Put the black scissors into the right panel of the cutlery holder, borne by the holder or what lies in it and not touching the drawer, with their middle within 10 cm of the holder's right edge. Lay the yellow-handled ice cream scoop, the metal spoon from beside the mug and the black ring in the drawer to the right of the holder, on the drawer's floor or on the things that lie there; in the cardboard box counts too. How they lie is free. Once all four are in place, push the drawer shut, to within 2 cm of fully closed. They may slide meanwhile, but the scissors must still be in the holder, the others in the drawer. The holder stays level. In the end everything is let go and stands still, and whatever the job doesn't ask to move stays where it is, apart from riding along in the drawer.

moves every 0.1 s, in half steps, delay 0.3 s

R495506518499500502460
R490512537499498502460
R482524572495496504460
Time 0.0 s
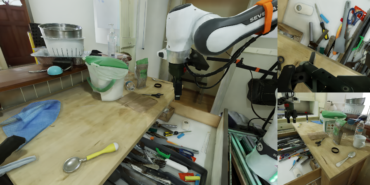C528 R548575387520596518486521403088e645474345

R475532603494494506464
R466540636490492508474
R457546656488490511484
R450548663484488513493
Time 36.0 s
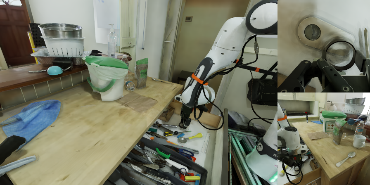C528 R584654426501600498496498400054e611491379

R506500494
R507500493
R507500493
R505498496
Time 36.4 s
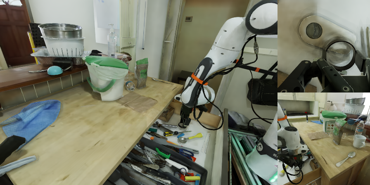C528 R583654427500600500497500400054e611491379

R501496498
R500496500
R500496500
R500496500
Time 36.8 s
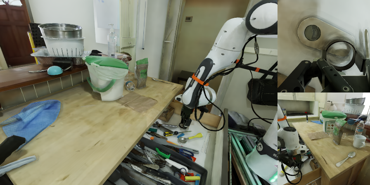C528 R584654426501600500497500400054e611491379

R500494500500500500514
R500494500500500500513
R500474500500500500513
R500454500500500500507
R501416498
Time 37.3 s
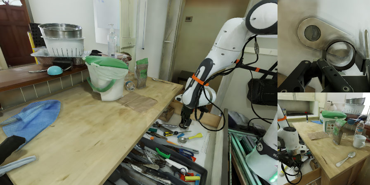C528 R584654426501600500497500400060e612491379

R501384491
R499350487
R498328484
R497316493497510501500
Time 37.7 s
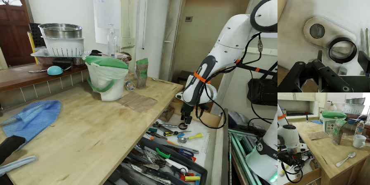C528 R584644429501600502498502400067e619485373

R497316505497514501500
R492326531497518501500
R483338558498520499500
R474366595498524496500
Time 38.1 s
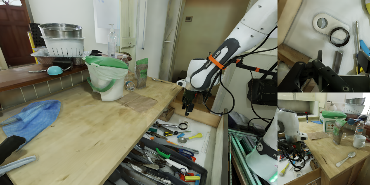C528 R583622430500600501497501400067e633478363

R468390622499526494500
R461428647498528492500
R453458663497528491500
R447490676496528488500
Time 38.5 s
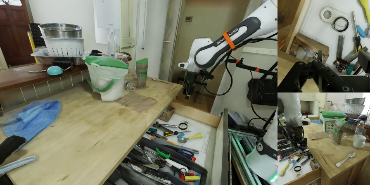C528 R578596442495600501486501401067e642475359

R443512685497526486500
R440528690497524486500
R437532691497522486500
R437532691496520488500
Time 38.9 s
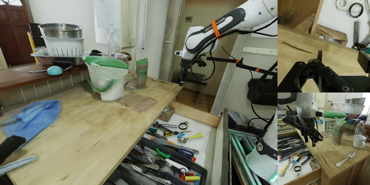C528 R573590461494600501473500404067e633479366

R433530690496518488500
R433528679497514491500
R434528667497512491500
R442528636497508491500
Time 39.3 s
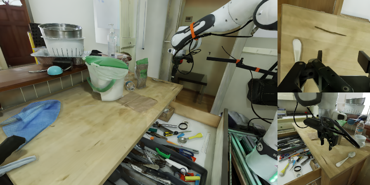C528 R565591490497600501461500408067e615492383

R447528614498504492500
R458524575498504492500
R467522543497504493500
R476518522499504494500
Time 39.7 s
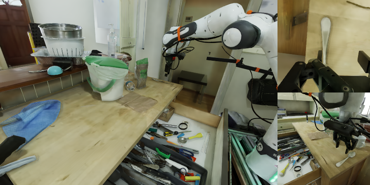C528 R560592507498600501459500409067e608506396

R479514510499504494500
R483512503498504496500
R486512500498504496500
R488508504
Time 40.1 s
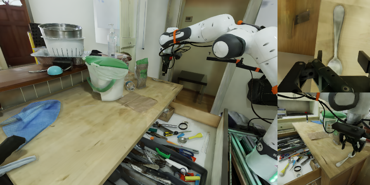C528 R558594512499600501459500409067e607515402

R488502507
R491496506
R497492505
R501492503
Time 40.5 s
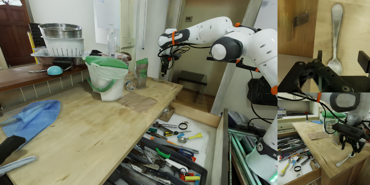C528 R556596512500600499457500410067e606517403

R503494499
hold
hold
R501500496
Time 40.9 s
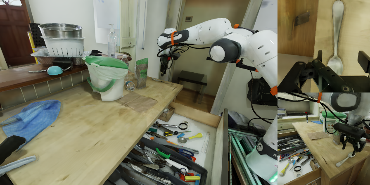C528 R556595513500600500457500410067e606518404

R501500496
R501500496
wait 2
R502500497
R502500497
R502500497
R498512499498500499471
R493526503498500499471
R489546505500500500474
R486564510501500498484
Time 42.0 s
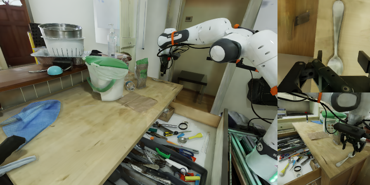C528 R556595513500600500457500410065e606519404

R487568516503500499493
R490562519
R492550519
R495538518
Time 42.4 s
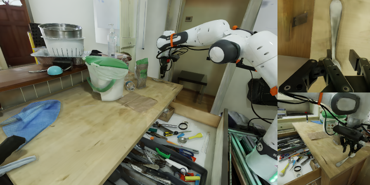C528 R554603511501600498458499409038e605521404

R496524517
R496514517
R496508517
R496506517
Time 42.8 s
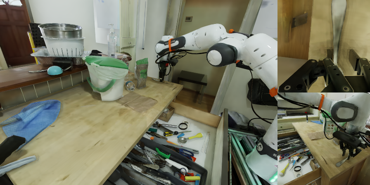C528 R554608512502600498458499409038e604523405

R495506516
R495506516
R496508514
R496506509
R496504507
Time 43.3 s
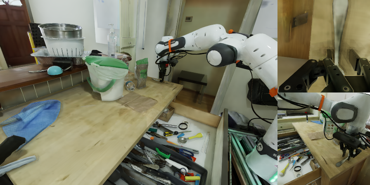C528 R554608513501600499458500409038e604524405

R497500505
R496498502
R496498502
hold
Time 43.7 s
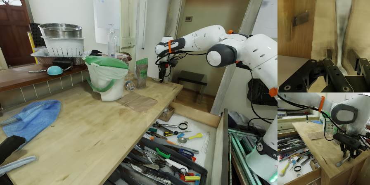C528 R554609513501600500458500409038e604524405

hold
hold
hold
hold
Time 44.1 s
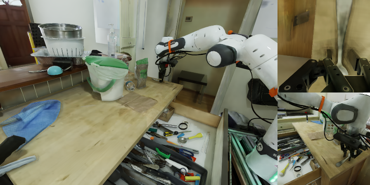C528 R554609514501600500458501409038e604524406

hold
R501498498498500499462
R501498498498500499462
R501498498498500499465
R502500497498500499475
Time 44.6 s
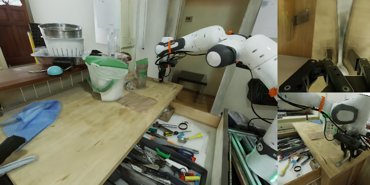C528 R553609514500600500458501409035e604525406

R502500497498500499485
R502500497500500500491
R501500498500500500491
R501500498500500500492
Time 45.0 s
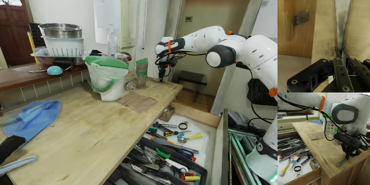C528 R553609514501600500458500409009e604525406

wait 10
R501480498
R502458497
R513426477500502500492
R525396459
R548404419498510499491
R549430415499510497491
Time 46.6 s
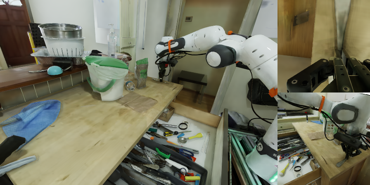C528 R553607514500600500458500409009e604522405

R566456381498514496491
R579480358499520497491
R594492335501526498491
R602494318501530498491
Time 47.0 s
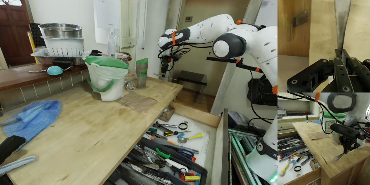C528 R558595506499600499453499412009e607509397

R606494306500532500491
R606494302500532500491
R602492304502532504491
R599496309504530505491
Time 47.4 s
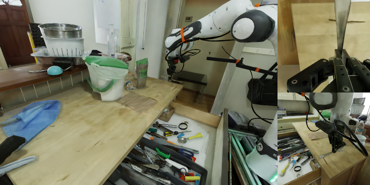C528 R570595487502600499440500420009e615492383

R595500311503528507491
R590522320503524507491
R582540327504520508491
R570574350504512508491
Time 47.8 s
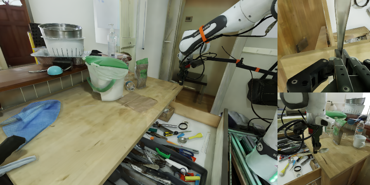C528 R586597459504600498426502433009e634479366

R559600369504504508491
R546628404506500506491
R537646433507500504491
R525658466
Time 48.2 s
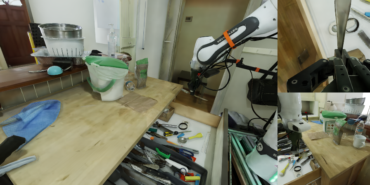C528 R596606439503600497421500438009e646475359

R514668490
R508662510502496497491
R504652519504494493491
R504624524505492492491
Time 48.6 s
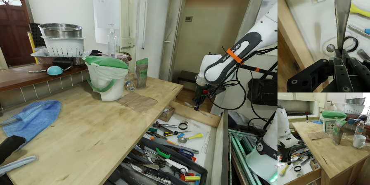C528 R600627428497600498420496441009e639477363

R501596527504492493491
R500568529502494497491
R497548529503494499491
R497528527503496502491
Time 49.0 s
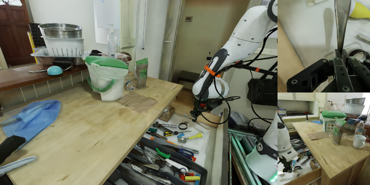C528 R601648427501600498420500440009e620485375

R496514524503496502491
R494506520503496502491
R495502518504496501491
R493500517504496501491
